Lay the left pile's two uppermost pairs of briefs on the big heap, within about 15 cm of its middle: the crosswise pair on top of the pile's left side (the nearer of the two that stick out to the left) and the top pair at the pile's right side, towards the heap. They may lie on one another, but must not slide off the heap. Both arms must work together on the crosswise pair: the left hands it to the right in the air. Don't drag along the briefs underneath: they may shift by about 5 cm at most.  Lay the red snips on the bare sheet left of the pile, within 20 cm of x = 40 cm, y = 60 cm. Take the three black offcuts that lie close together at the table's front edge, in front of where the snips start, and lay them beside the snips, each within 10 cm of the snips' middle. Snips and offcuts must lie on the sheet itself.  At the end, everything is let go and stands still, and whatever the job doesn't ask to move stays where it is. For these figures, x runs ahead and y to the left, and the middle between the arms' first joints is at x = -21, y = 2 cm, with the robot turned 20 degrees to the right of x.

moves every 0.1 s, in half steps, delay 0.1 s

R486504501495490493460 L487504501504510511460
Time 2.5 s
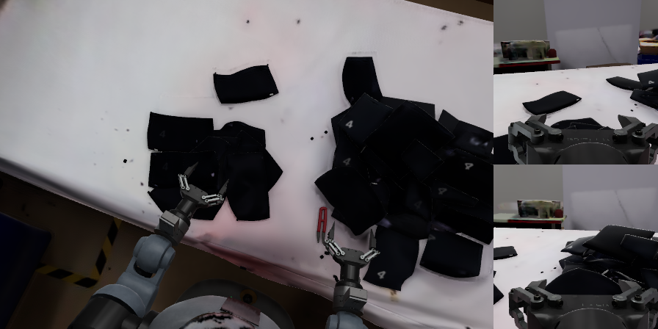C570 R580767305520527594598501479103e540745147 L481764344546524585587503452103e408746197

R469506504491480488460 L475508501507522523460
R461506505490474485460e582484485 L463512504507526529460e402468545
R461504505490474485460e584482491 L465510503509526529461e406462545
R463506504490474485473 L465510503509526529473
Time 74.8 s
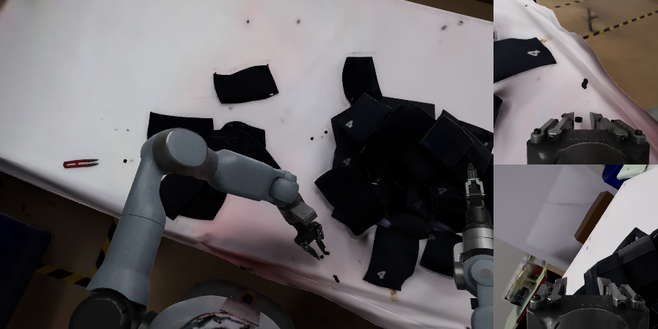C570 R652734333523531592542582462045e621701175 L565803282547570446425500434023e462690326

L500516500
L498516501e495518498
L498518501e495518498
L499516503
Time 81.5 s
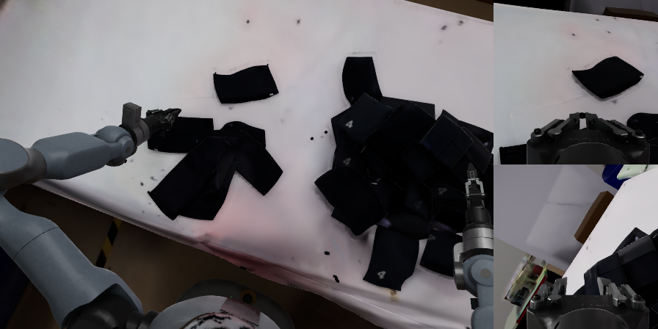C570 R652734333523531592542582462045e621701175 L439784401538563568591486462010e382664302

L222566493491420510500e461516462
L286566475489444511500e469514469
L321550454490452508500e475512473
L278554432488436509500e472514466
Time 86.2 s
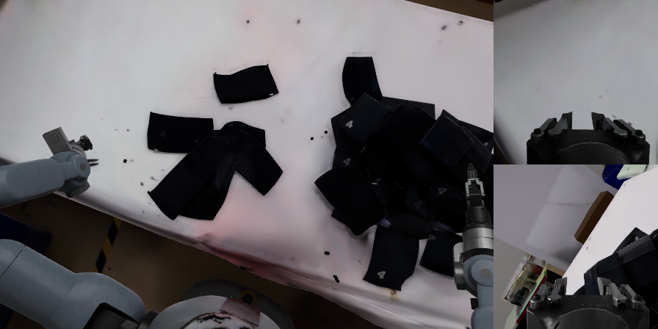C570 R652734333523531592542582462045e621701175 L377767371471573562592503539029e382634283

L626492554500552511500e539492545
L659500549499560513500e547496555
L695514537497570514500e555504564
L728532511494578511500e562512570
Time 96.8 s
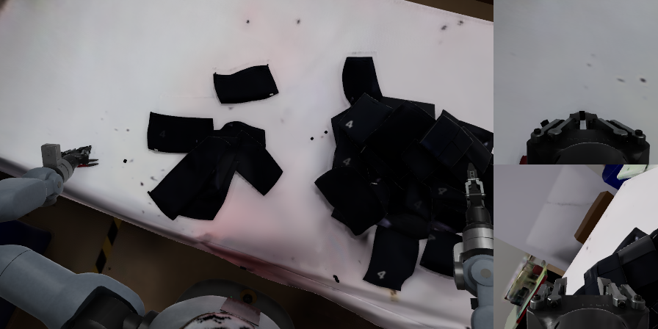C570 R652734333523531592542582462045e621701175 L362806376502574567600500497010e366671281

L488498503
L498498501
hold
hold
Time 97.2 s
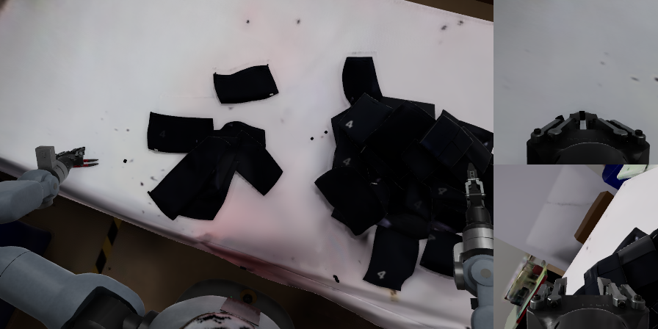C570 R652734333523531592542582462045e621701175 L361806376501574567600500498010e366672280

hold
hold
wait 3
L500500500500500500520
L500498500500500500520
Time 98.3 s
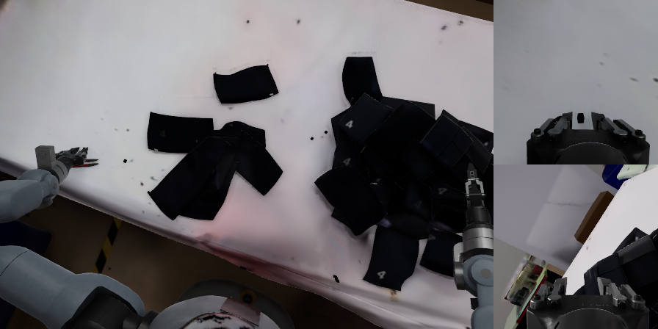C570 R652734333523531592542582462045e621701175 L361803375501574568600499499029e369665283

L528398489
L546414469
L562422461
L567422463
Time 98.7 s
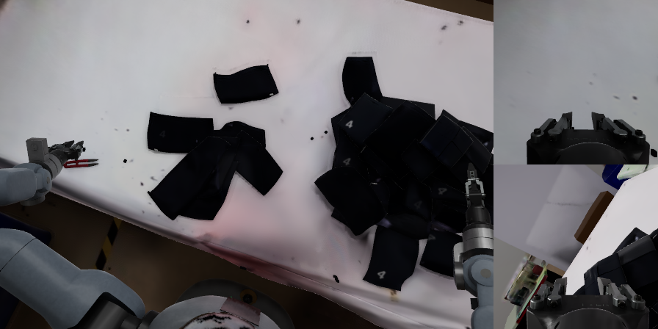C570 R652734333523531592542582462045e621701175 L368782373501573568600501498029e380644289

L566424461
L566424461
L540456476
L515490488
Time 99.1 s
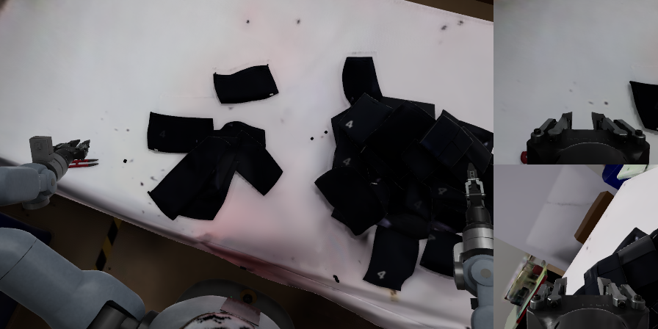C570 R652734333523531592542582462045e621701175 L380768367502573568600500497029e388629287

L498502494
hold
hold
L503500503e503500501
L525500509498508501500e507500508
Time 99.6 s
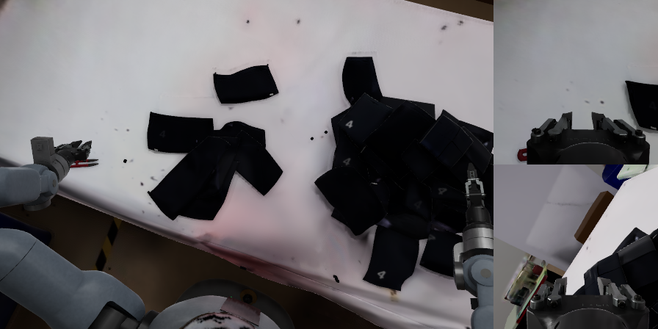C570 R652734333523531592542582462045e621701175 L380769367501574568600500498029e390628287

L557502520499522503500e515500518
L584502529500532504500e522502528
L611506532499540503500e528504534
L638512529497548503500e536508542
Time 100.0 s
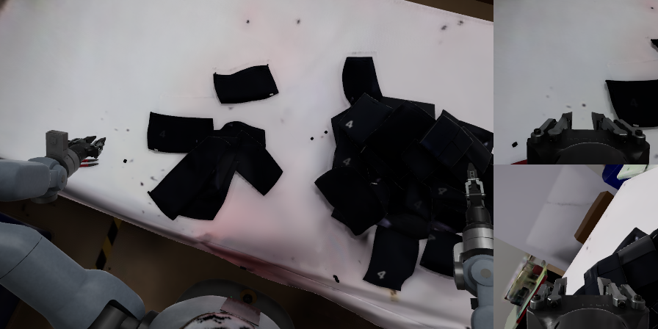C570 R652734333523531592542582462045e621701175 L397769372514574565597502476029e394628292

L660520519495556504500e541512549
L684528503495562504500e546518553
L698536485494566502500e551526558
L710544460494570500500e554534561
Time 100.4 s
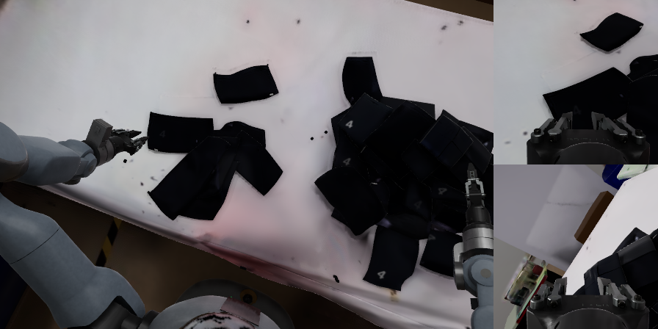C570 R652734333523531592542582462045e621701175 L435774373539577551577503436029e403632302

L716548437493572498500e556542560
L718550410491574495500e556550560
L712548389491574493500e557558557
L703544371493572492500e556564555
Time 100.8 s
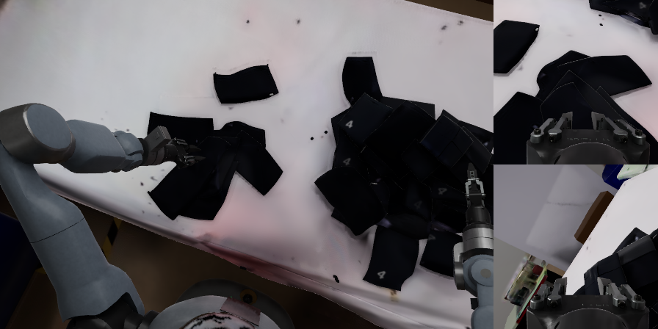C570 R652734333523531592542582462045e621701175 L480784355561577519533497406029e414642314

L691536358493568488500e556570549
L676528347493566483500e554576543
L658518345495560483500e550578539
L643506349495554481500e545578532
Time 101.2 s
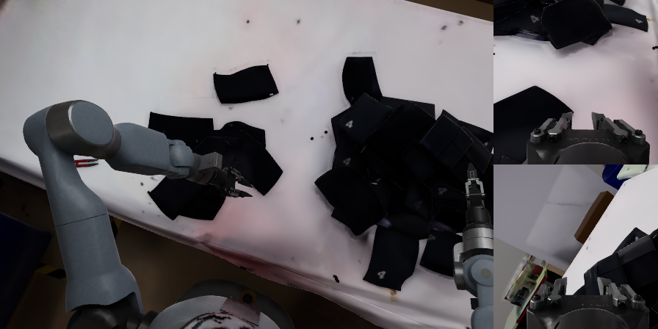C570 R652734333523531592542582462045e621701175 L518790324569571484484493402029e425656323

L626496356496550480500e542576524
L607492372498542479500e535572518
L591484387496534480500e531566514
L574484404498528484500e525558509
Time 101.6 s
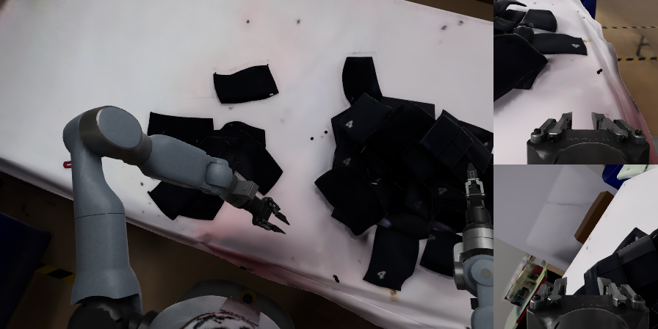C570 R652734333523531592542582462045e621701175 L541787296570560460453496412029e432670327

L557484426499522486500e519546505
L542486447500514489500e514534503
L523494472500508494500e507520502
L510498487e504508500
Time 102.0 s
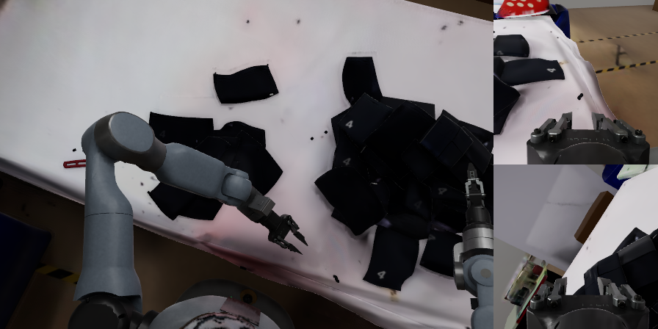C570 R652734333523531592542582462045e621701175 L550784285569554452443500418029e435677328

hold
hold
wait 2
L519514484
L542528471500504500500
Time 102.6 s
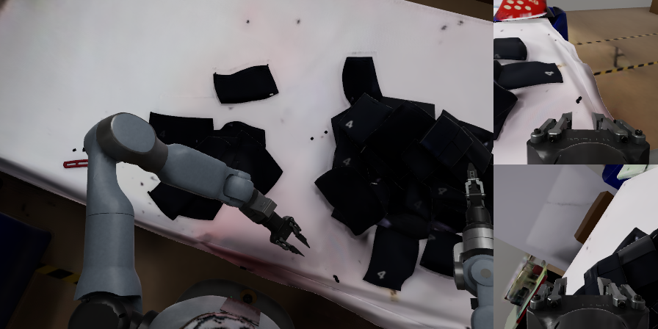C570 R652734333523531592542582462045e621701175 L551786284569554452443500418029e438680328

L553536460500506500500
L536524482
L533524481500502500500
L546532475500504500500
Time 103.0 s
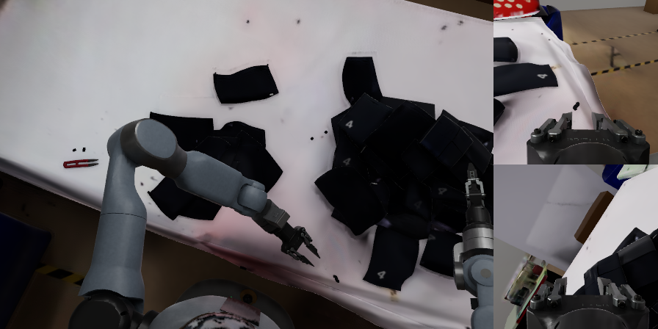C570 R652734333523531592542582462045e621701175 L560791277567554449440500420029e448686328

L554536464
L536524482
L532524483501502502500
L538528481501504502500
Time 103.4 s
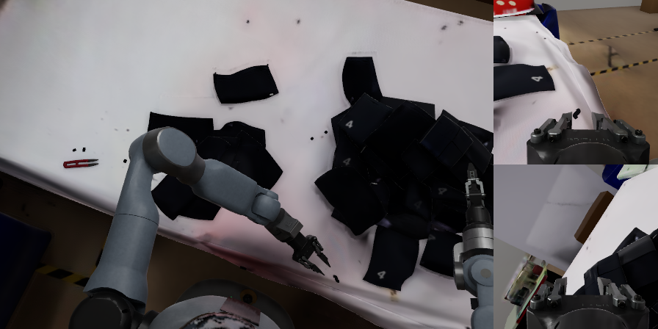C570 R652734333523531592542582462045e621701175 L568797271566554447438500422029e457692327

L538526476
L529524486500502500500
L523518489
L517510493
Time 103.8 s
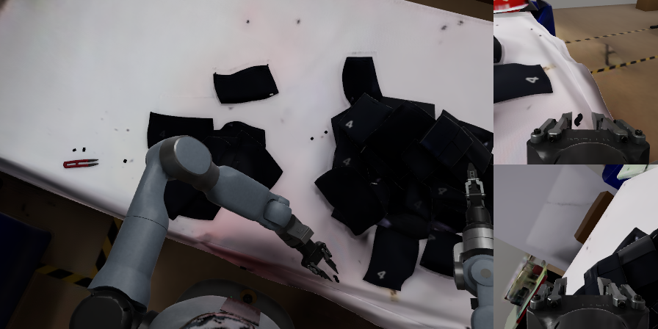C570 R652734333523531592542582462045e621701175 L574802267564554445435500424029e464696325

L508512499
L503516503
L503518501
L501518502
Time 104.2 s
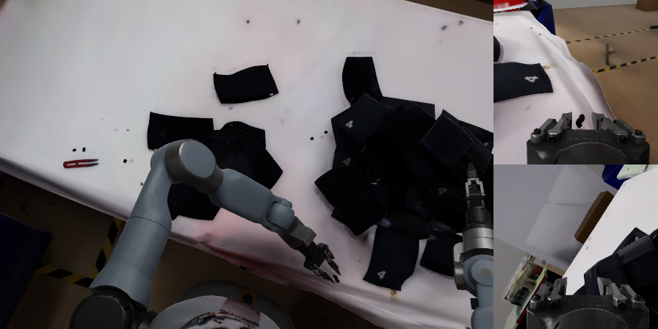C570 R652734333523531592542582462045e621701175 L576804266564554446436500423029e466699324

L500516500
L500516500
L502514499
L500508500
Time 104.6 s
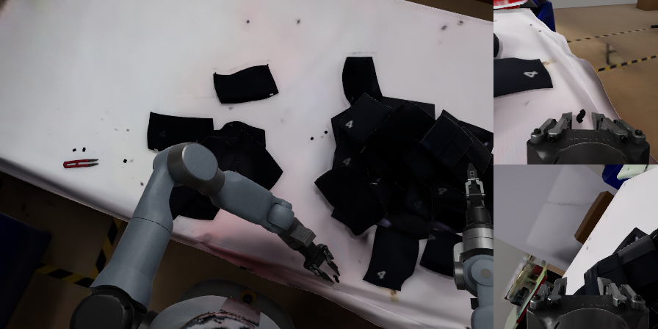C570 R652734333523531592542582462045e621701175 L576807266565553445436500424029e466701323

L498506501
L496506501
L496504501
L496504501
L496504501
L496504501
L498504501
L498504501
L496504501
L496504501
L498504501
L498504501
L496504501500500500494
L496504501500500500494
L498504501501500502488
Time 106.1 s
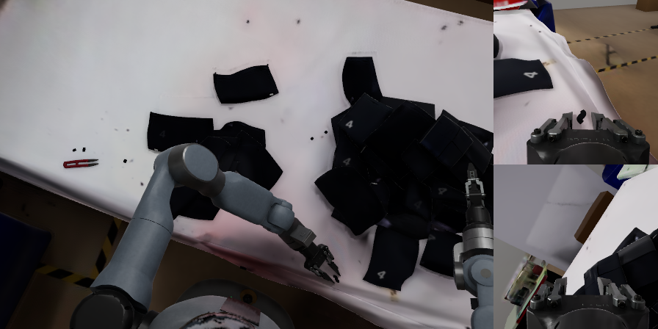C570 R652734333523531592542582462045e621701175 L576807266565553445435500424025e467701323

L497504503501500502488
L497504503501500502488
L497504503500500500490
L498504501500500500492
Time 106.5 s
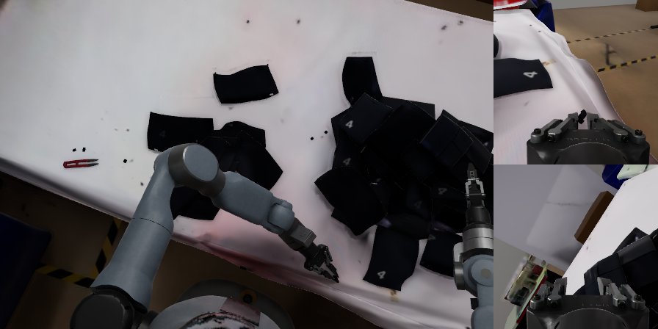C570 R652734333523531592542582462045e621701175 L576807266565553445435500424013e467701323

L498504501501500502493
L498504501501500502495
L496504501501500502495
L494462502500500500504
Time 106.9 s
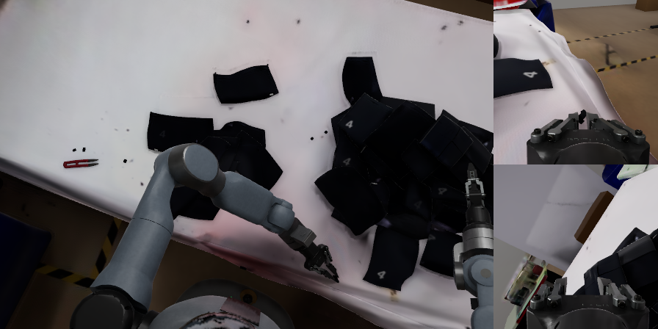C570 R652734333523531592542582462045e621701175 L576807266565553445435500424013e466699323

L491422504
L484394508
L471394509
L455406516
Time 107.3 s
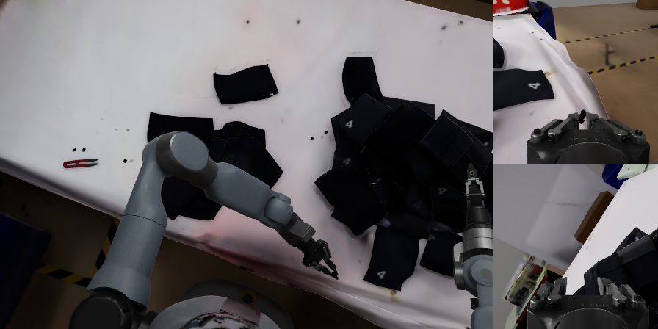C570 R652734333523531592542582462045e621701175 L571792269564555446436500423013e458689326

L448410516
L446412517e417442509
L445414517e415444503
L447410519
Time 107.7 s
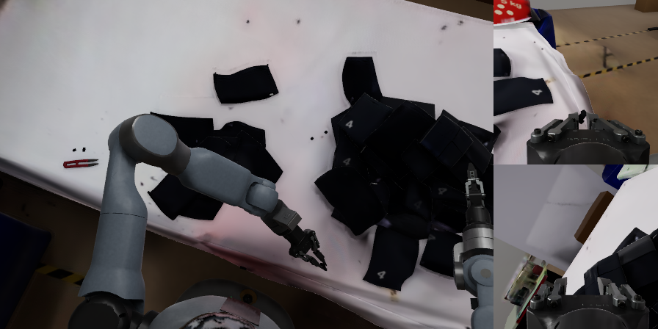C570 R652734333523531592542582462045e621701175 L559776274564555446436499423013e443676328

L447412519
L447414519
L445414519
L471444509
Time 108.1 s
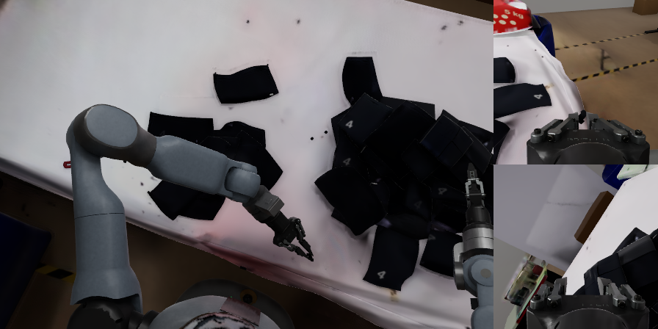C570 R652734333523531592542582462045e621701175 L547761280564554446436499424013e430666326

L495476498
L503490490
L505490496
L506490498
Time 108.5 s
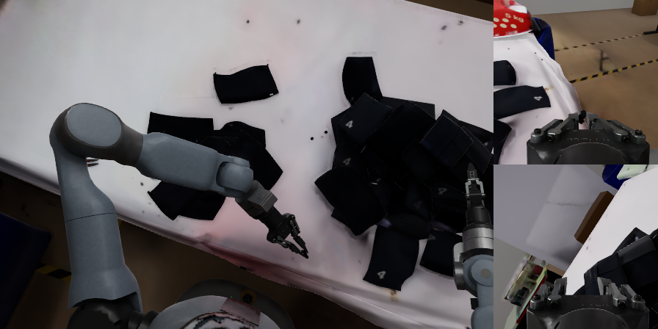C570 R652734333523531592542582462045e621701175 L545759280564554446435499424013e425663325

L506490498
L504492499
L501496497
hold
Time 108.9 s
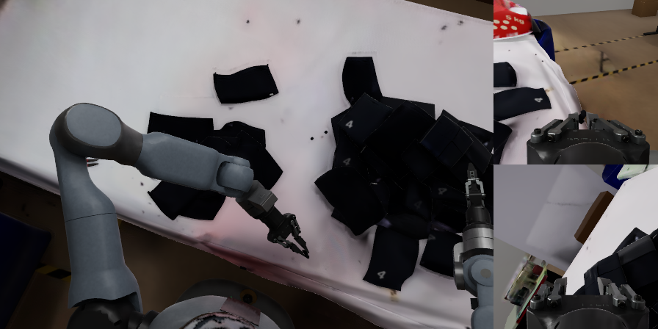C570 R652734333523531592542582462045e621701175 L546758279564554445435500424013e425663325

hold
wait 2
L503500512500494500500e496498500
L506502543498482501500e486496497
L504508587497468503500e474496493
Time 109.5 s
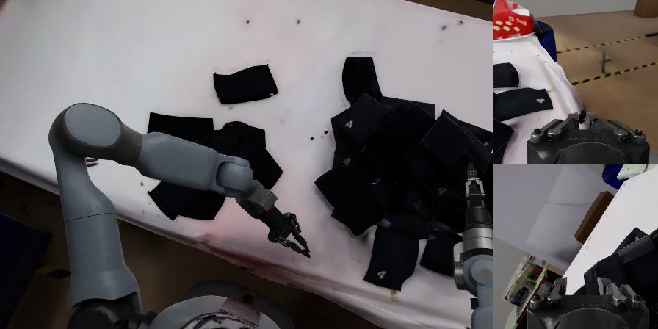C570 R652734333523531592542582462045e621701175 L547757282567553448440499420013e423662324

L498516636495452504500e459496488
L484520683493436505500e448494484
L456528721494424507500e440494478
L417534749495414509500e431494473
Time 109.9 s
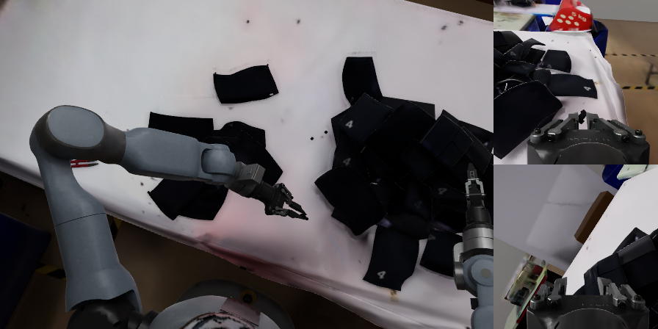C570 R652734333523531592542582462045e621701175 L544760318582553480480493402013e414661321

L370542766493406509500e427496466
L319552767491400510500e425500463
L266560753490396513500e423504457
L346538640495440509500e455502473
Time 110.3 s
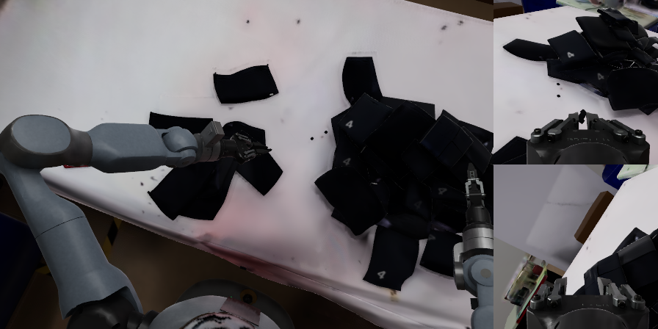C570 R652734333523531592542582462045e621701175 L508770373572559535551488415011e399661314

L322540615493438509500e457504472
L235558634487410511500e441508459
L294552587491438510500e455508468
L297548552490442508500e460508470
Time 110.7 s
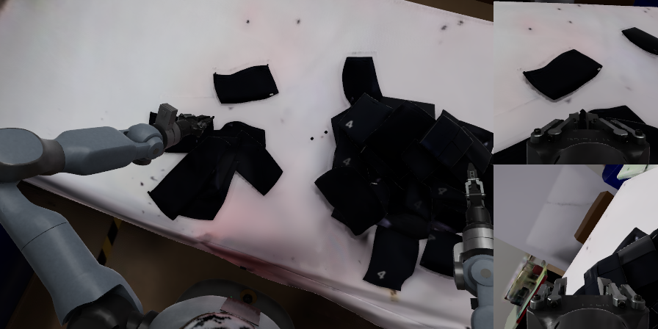C570 R652734333523531592542582462045e621701175 L467780394545567559585488449011e388663307

L224560542485418510500e448512456
L286554518487444511500e461512466
L313548488488450507500e469510469
L265556465483432507500e461514460
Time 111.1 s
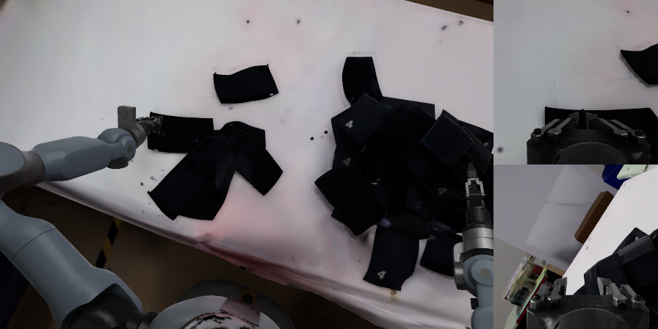C570 R652734333523531592542582462045e621701175 L425789399513574566599489492011e380665300

L225580423477424511500e453522452
L285562412480436508500e465518460
L341546418483452507500e474514467
L387536431487466505500e480512476
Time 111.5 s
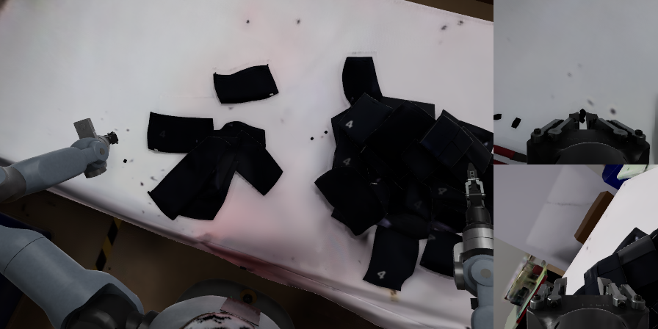C570 R652734333523531592542582462045e621701175 L377804382479583552592498540011e374668293

L434522457493480503500e490508487
L474508484498492501500e496502495
L493500498
hold
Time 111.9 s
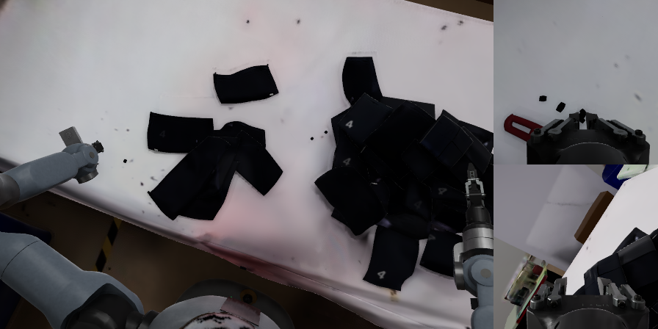C570 R652734333523531592542582462045e621701175 L369806377474584547588500548011e372669290

hold
L497502497
L497502497
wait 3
L500500500500500500519
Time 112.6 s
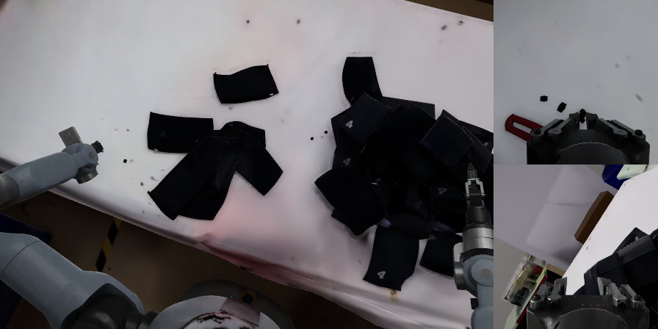C570 R652734333523531592542582462045e621701175 L369806376474584547588500548011e372669290

L500498500500500500519
L500498500500500500514
L500498500
L501458497
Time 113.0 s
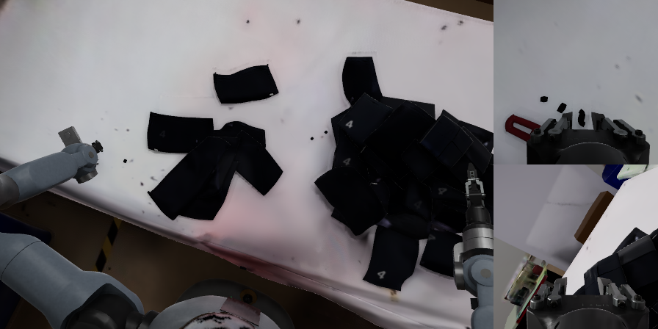C570 R652734333523531592542582462045e621701175 L369806376474584547588500548029e370669287

L499426496
L515438505e471496447
L525432497
L521412481
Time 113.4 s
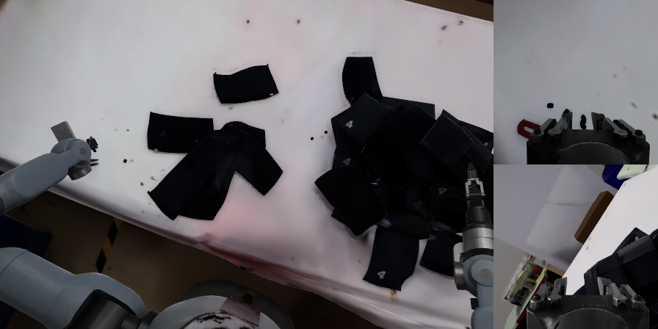C570 R652734333523531592542582462045e621701175 L369794374474585546587500549029e367663280

L520396479
L521402472
L515446479
L508484493e497490488
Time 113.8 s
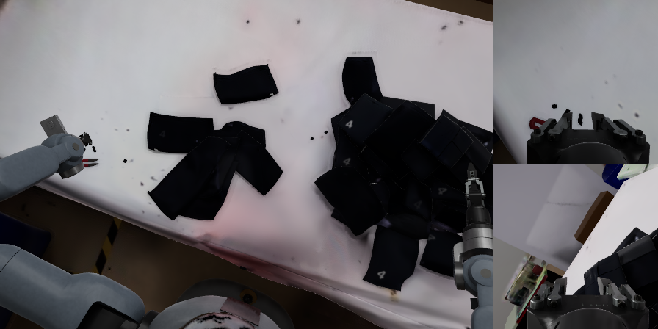C570 R652734333523531592542582462045e621701175 L372775371474584548588500548029e372645279

L502504495e493508492
hold
hold
hold
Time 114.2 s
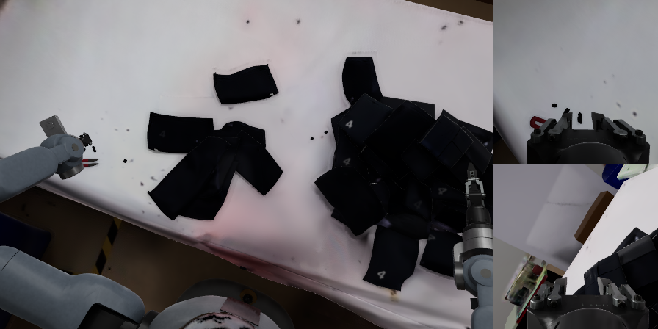C570 R652734333523531592542582462045e621701175 L372776370474584547588500548029e372644278

hold
hold
hold
hold
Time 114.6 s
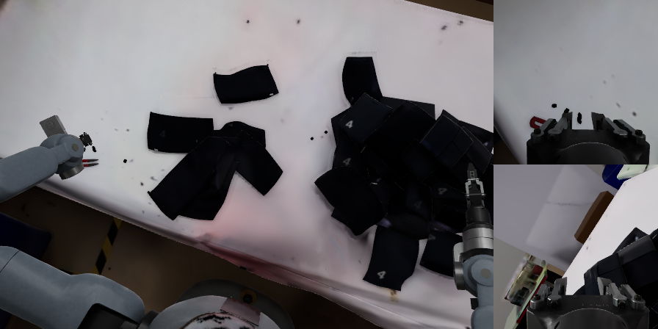C570 R652734333523531592542582462045e621701175 L373776370474584547588500548029e372644278

hold
hold
hold
hold
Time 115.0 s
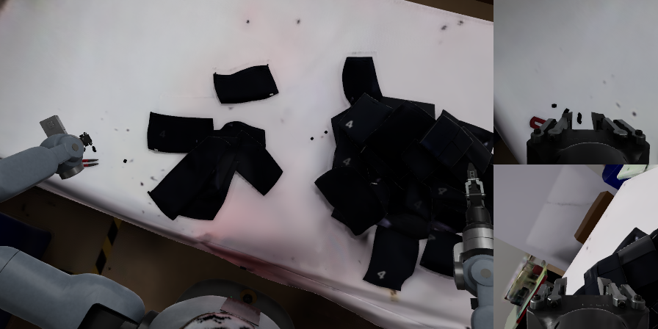C570 R652734333523531592542582462045e621701175 L373776370474584547588500548029e372644278

hold
hold
hold
hold
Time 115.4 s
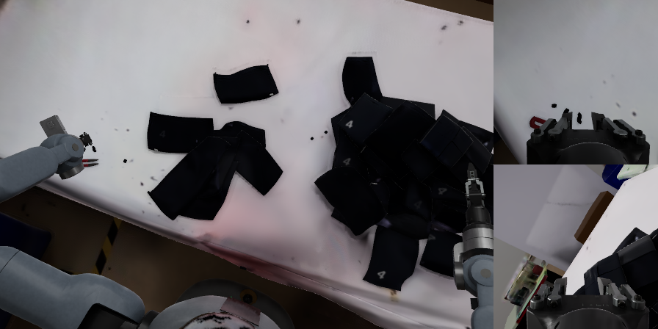C570 R652734333523531592542582462045e621701175 L373776370474584547588500548029e372644278

done
